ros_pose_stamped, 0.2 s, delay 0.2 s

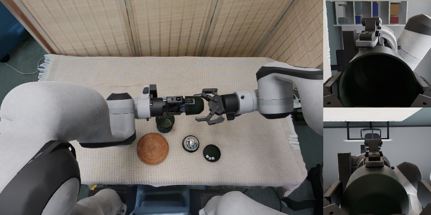R 395 -108 240, -14 98 -12, -99 -14 1, 85. L 398 -88 252, 9 -100 2, -1 2 100, 72. Camera 133 3 876, 37 3 -93, 6 -100 -1
right_pose: {position: {x: 0.3947, y: -0.1082, z: 0.2397}, orientation: {x: -0.563, y: 0.496, z: 0.501, w: 0.431}}
right_gripper: {position: 0.0845}
left_pose: {position: {x: 0.3980, y: -0.0884, z: 0.2515}, orientation: {x: 0.699, y: 0.030, z: 0.035, w: 0.713}}
left_gripper: {position: 0.0722}

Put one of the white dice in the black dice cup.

right_pose: {position: {x: 0.3931, y: -0.1676, z: 0.2404}, orientation: {x: -0.585, y: 0.512, z: 0.476, w: 0.410}}
left_pose: {position: {x: 0.3762, y: -0.0407, z: 0.2373}, orientation: {x: 0.746, y: 0.038, z: 0.033, w: 0.664}}
left_gripper: {position: 0.0323}
